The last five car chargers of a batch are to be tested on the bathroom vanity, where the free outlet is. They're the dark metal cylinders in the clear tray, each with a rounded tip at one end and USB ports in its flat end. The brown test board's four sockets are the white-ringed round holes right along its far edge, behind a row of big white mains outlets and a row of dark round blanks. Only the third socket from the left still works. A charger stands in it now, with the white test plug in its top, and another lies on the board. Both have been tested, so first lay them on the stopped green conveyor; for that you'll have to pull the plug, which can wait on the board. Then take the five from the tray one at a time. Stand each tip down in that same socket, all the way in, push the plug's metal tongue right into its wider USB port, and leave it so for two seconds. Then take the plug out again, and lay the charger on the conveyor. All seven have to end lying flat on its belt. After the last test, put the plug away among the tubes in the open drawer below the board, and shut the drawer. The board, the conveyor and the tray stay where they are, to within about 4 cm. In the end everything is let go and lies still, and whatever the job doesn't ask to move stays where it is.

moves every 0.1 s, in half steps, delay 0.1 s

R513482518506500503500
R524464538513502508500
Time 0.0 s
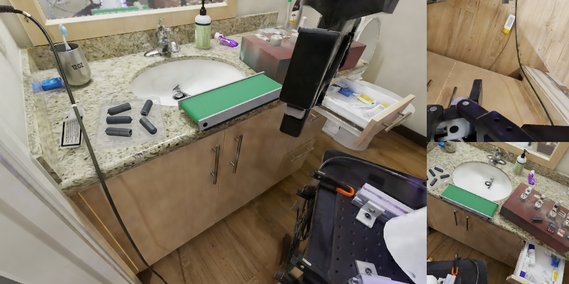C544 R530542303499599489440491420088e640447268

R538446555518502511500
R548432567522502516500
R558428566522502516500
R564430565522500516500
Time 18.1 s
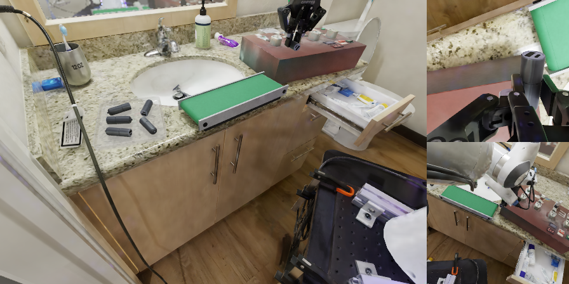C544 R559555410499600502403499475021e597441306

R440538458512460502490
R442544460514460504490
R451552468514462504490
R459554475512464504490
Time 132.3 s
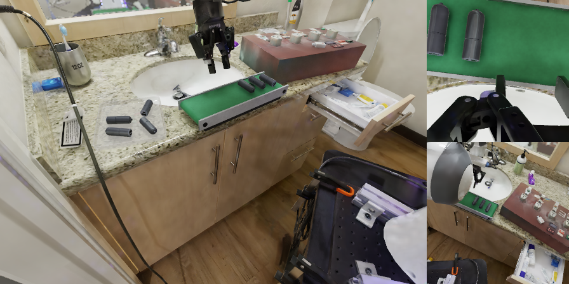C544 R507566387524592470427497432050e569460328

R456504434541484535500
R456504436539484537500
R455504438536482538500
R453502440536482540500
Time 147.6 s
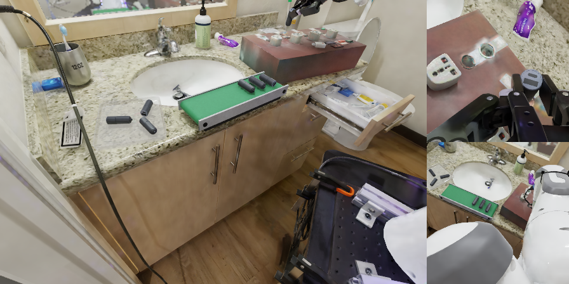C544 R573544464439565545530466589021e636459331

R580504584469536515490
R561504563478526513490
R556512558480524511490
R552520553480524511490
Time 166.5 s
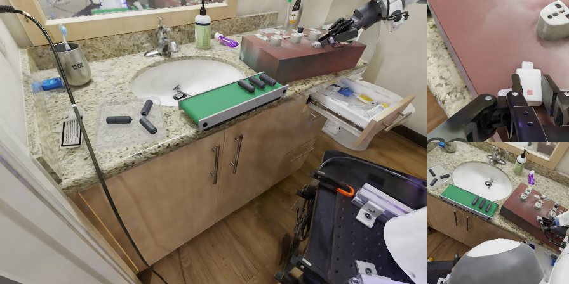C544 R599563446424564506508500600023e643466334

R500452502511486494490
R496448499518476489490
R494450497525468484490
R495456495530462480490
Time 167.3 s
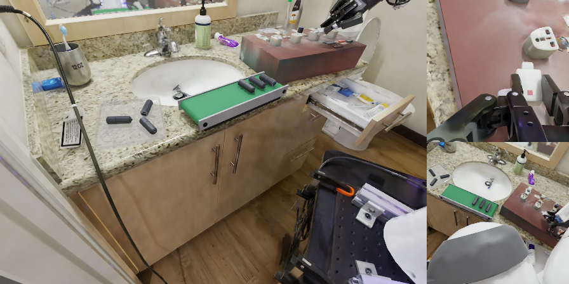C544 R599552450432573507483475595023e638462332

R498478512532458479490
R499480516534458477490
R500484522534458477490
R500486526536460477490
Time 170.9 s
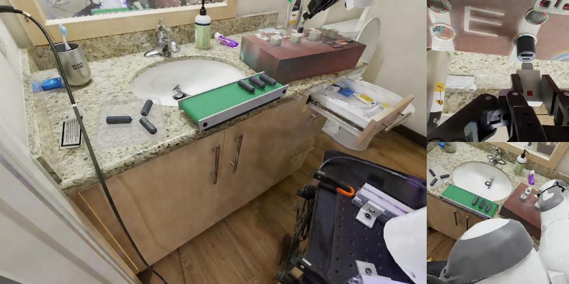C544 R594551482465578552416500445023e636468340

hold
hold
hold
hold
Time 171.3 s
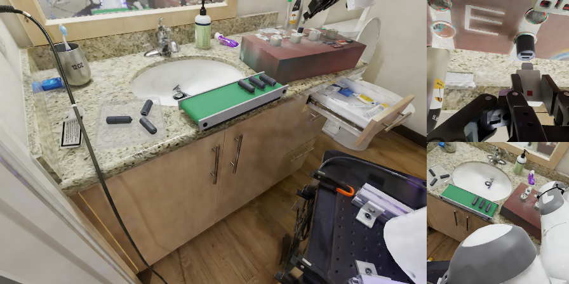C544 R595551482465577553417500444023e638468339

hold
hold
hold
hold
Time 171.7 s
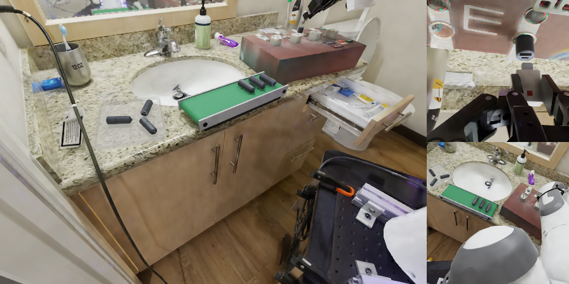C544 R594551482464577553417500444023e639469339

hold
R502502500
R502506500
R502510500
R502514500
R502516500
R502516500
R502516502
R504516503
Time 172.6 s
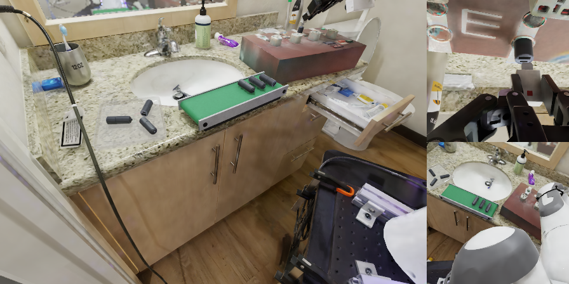C544 R594552482464577553417499444023e639469340

R504514501
R504510501
R504508503
R505506505
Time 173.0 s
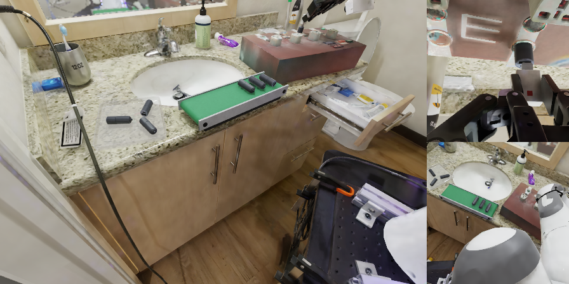C544 R594553482464577553417499444023e639469340

R503506507
R501506506
R499506506
R497506504
R500506502
R502506502
R502510502
R504514503
R504520503
R501524504
R501520504
R500516502
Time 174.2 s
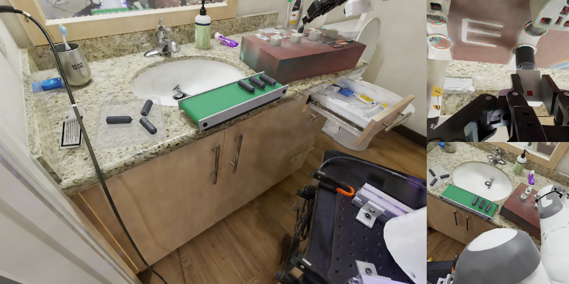C544 R594555482464576553417499444023e639470340

R500512502
R500508502
R500508502
R500508502
R502506502
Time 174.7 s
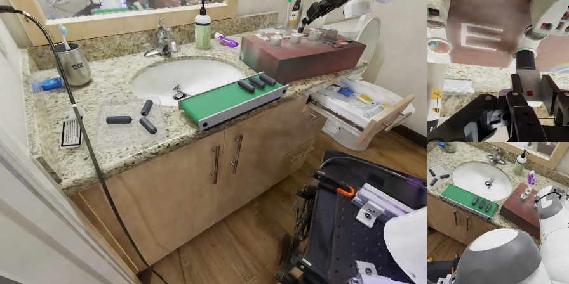C544 R594556482464576553417499444023e639470341

R502504502
R502504500
R502504500
hold
hold
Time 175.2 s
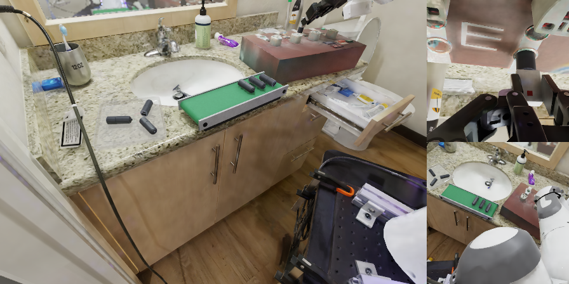C544 R594556482464576554417500444023e639471341

R502504498
R502502498
R503502496
R503502496
R503502496
R503502496498500502514
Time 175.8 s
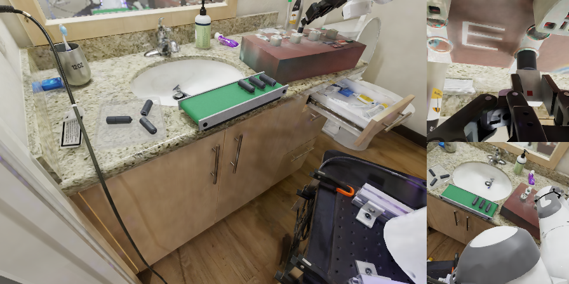C544 R594556482464576554417501444023e639471341

R501502496498500502512
R501502496498500502512
R500498500500500502506
R494492501
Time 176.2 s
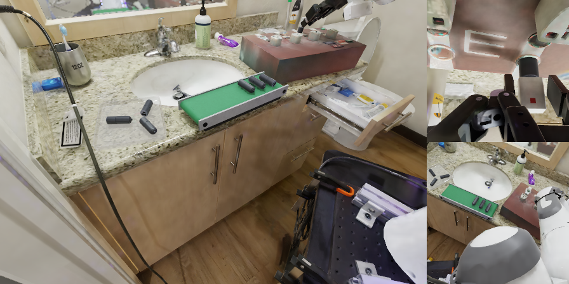C544 R595558482465577553417500444036e639471341

R491490503
R491490503
R493492503
R496492501
R500496502
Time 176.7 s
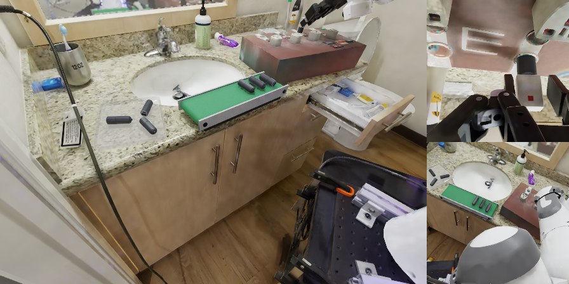C544 R594557482464577553417500444035e639471341

R502496502
R503498505
R503498507
R501498506
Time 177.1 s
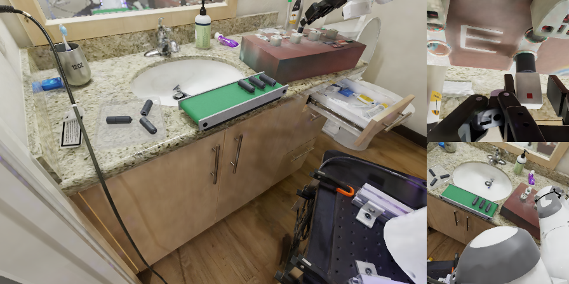C544 R594557482464577553417500444035e639471341

R499498506
R499500506
R499500504
R499502504
R497502504
R497502504
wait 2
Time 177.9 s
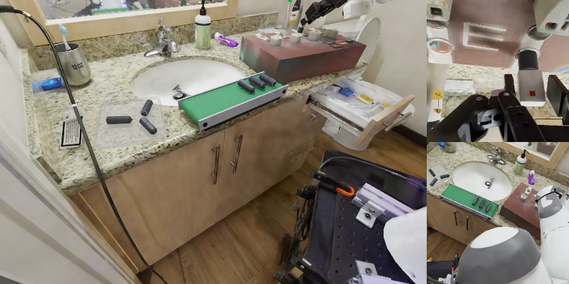C544 R594556483464576554417500445035e639471341

hold
hold
hold
hold
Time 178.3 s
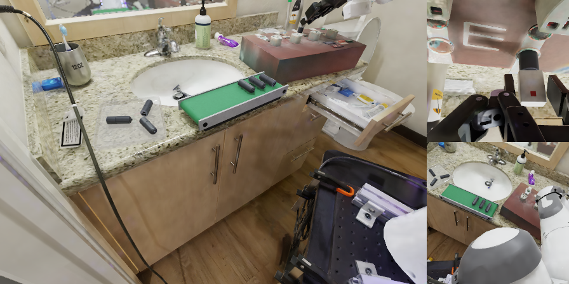C544 R594556483464576554417500444035e639471341

hold
hold
hold
hold
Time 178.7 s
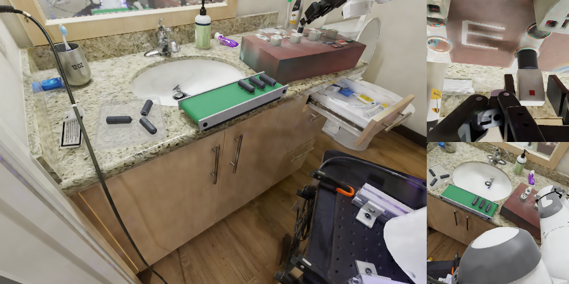C544 R594556483464576553417499444035e639471341

hold
hold
hold
hold
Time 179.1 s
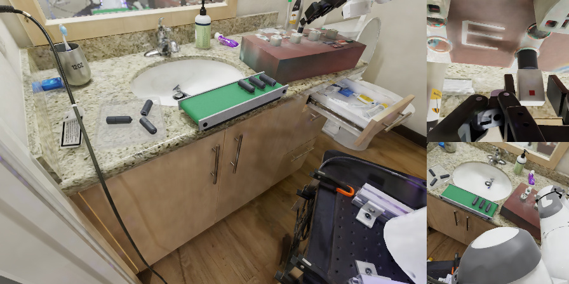C544 R594556483464576553417499444035e639471341

hold
hold
R502502498498500498465
R502502498498500498465
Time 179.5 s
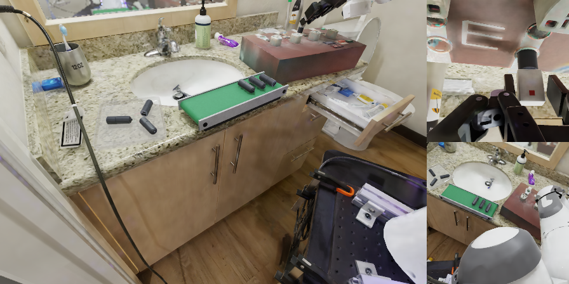C544 R594556483464576553417499444034e639471341

R502500500500500498467
R500498500500500498476
R502500498500500500477
R502500498500500500477
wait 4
R502490498
R502482498
R502470498
R502460498
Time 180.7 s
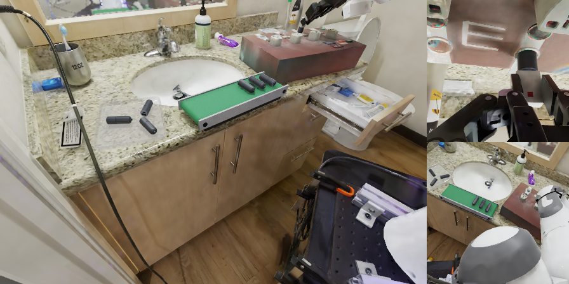C544 R594556483464577553417499444023e639471341

R503452496493506503490
R503448492489512506490
R502452486478524513490
R499456482471532518490
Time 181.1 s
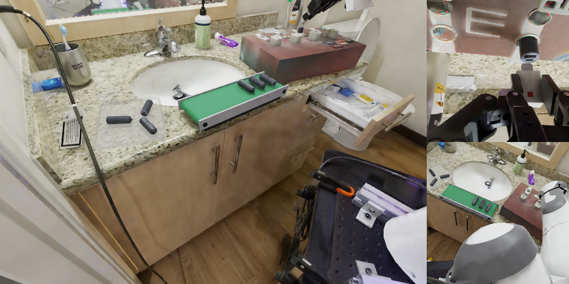C544 R595551483464578552416497446023e637469340

R498464477467536519490
R498470475465538519490
R501478472463540518490
R503482470463542518490
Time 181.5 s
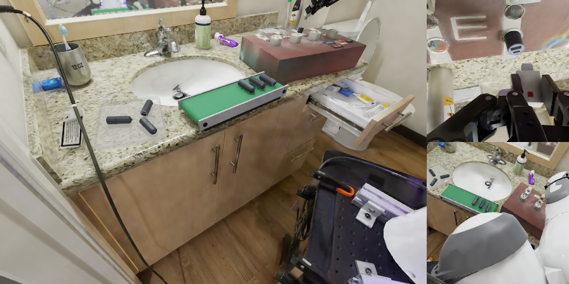C544 R595546480464582545410480462023e634465338

R505488468462542520490
R505492466462542520490
R506496464462542520490
R506498464463542518490
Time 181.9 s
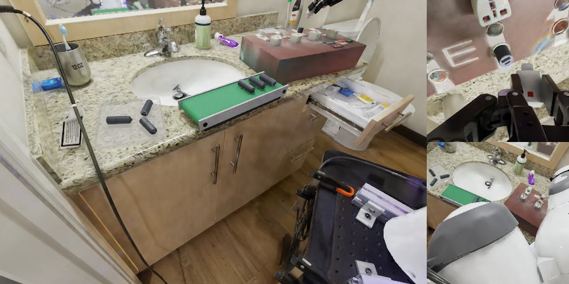C544 R595544476463585536407466485023e631462337

R506500464463540518490
R504502464462540520490
R504502464462540520490
R504504464462542520490
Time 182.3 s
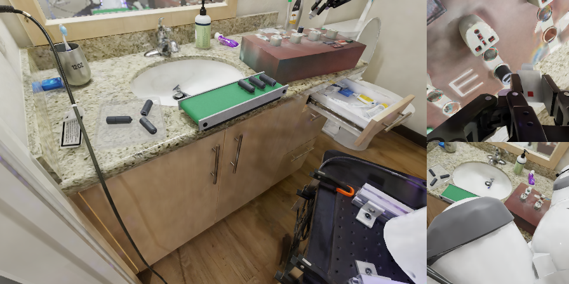C544 R596544471460587528411456509023e630461336

R504506464462542520490
R504508464462542520490
R504510464461540518490
R504510464461540518490
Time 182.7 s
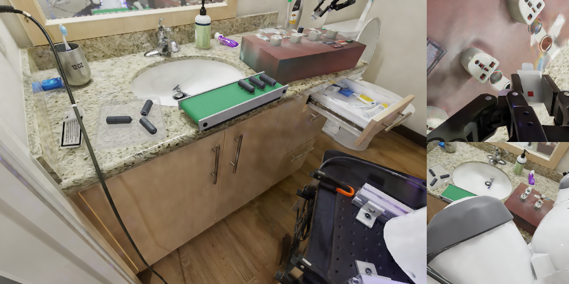C544 R597545466455587520420450534023e630461336

R502510464460540520490
R502512464460542520490
R504512464460542520490
R504514464460542520490
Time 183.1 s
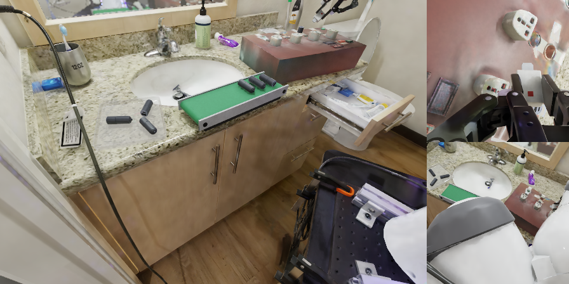C544 R597546461449585513434451557023e630461336

R504514464460540520490
R504516464460540520490
R504516462458540520490
R504518460458542520490
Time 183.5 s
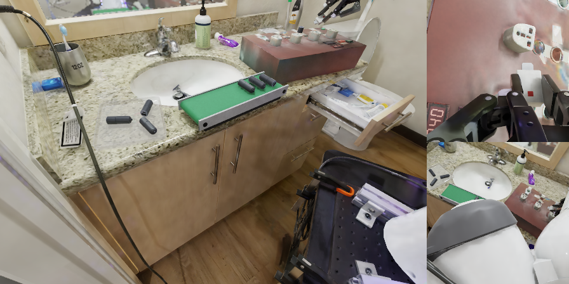C544 R598547457441580508454458578023e631461336

R504522460458542520490
R505526458458542520490
R505528456458540520490
R505528454458540522490
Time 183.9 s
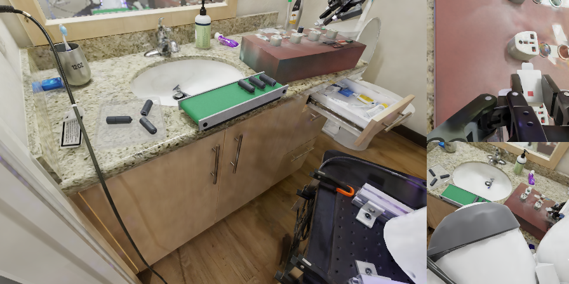C544 R598548454435576507472468590023e632461335

R505528456456540521490
R505530458456542521490
R504532462458540520490
R502534464461538518490
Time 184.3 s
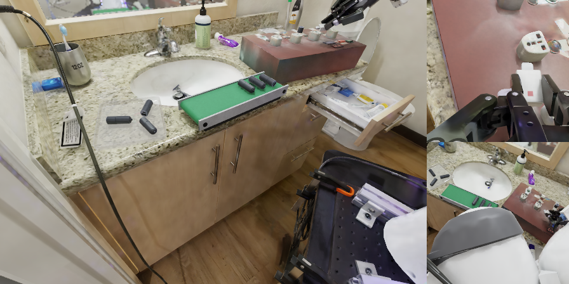C544 R599551451428569506492483598023e633461335

R501536468467528515490
R498538473474522510490
R497538479483514507490
R497540483487510504490
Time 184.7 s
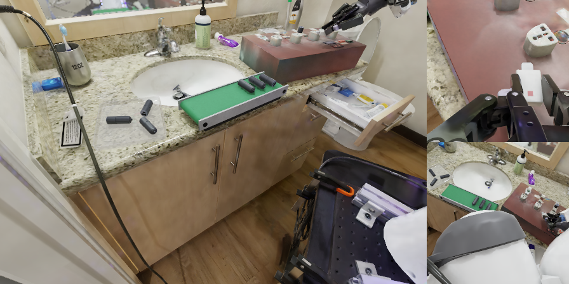C544 R599554448424565507505496600023e634462334

R498542488489508502490
R499542492492506501490
R499540496492506501490
R498540498494506501490
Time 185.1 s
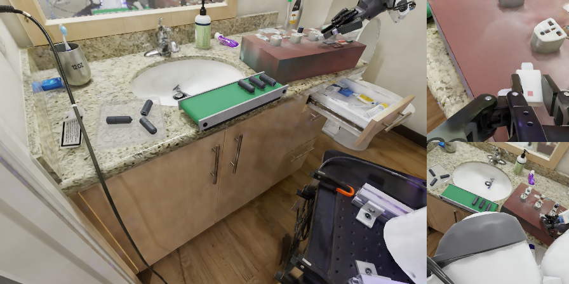C544 R599557446424564506506497600023e635462335

R498542500494506499490
R500542500496506499490
R500538500496506499490
R498534500496506499490
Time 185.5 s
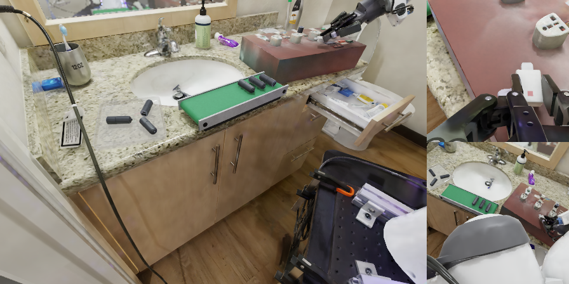C544 R599559446423564506506498600023e636463335

R498530500496506497490
R498526500496504497490
R498526500
R498526500
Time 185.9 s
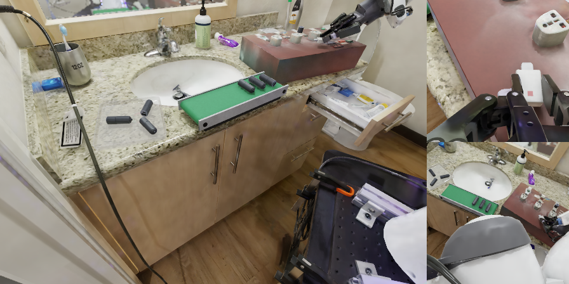C544 R599560446423564506507499600023e636463336

R498524498
R498518498
R498508498
hold
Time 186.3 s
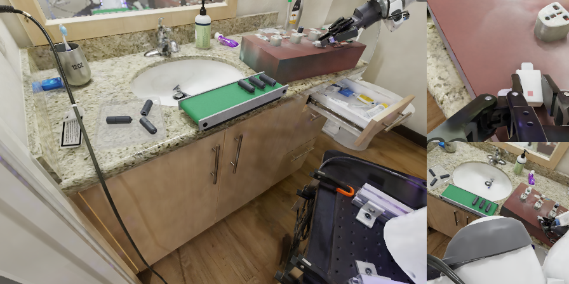C544 R599563446423564506508500600023e636464336

hold
hold
hold
hold
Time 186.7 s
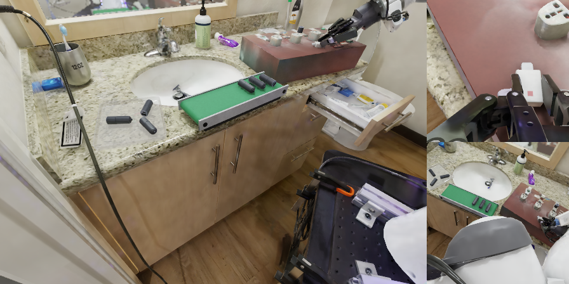C544 R599563446424564506509500600023e636464336

R500496500
R500496500
R502496500
R502496500
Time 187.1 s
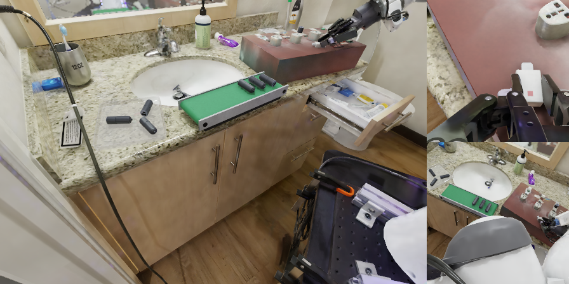C544 R599563446424565506508500600023e636464336

R502496500
hold
hold
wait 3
R500500500500500502521
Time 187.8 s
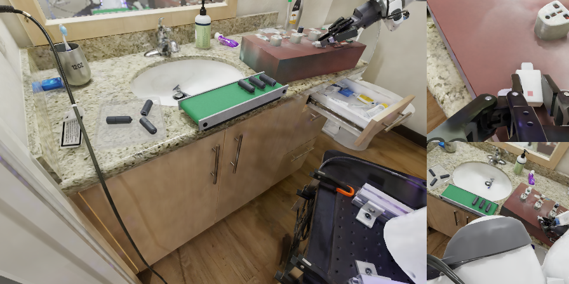C544 R599563446424565506508500600023e636464336

R500500500500500502521
R500500500500500502521
R500500500500500502514
R500500500500500502505
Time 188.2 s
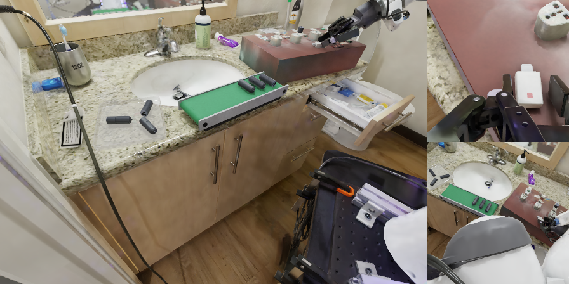C544 R599563446424565506508500600042e636464336

hold
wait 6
R512484498
R527470496
R533454499503498492500
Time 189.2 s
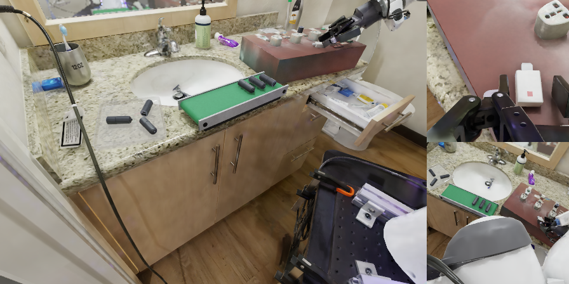C544 R600562446424565506508500600044e636464336

R533444499505496485500
R518436499507492469500
R506432499507488455500
R493430507509486447500
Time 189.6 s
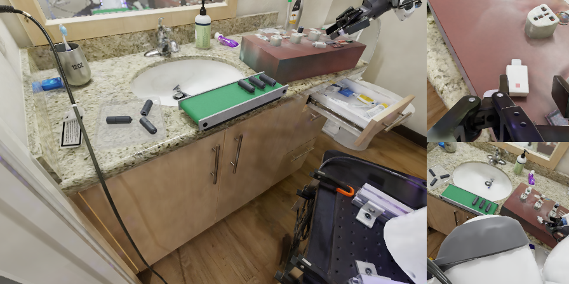C544 R604555448428569507507497600044e635461334

R484432514509486443500
R484440526512488441500
R486450534514488441500
R487458542516488442500
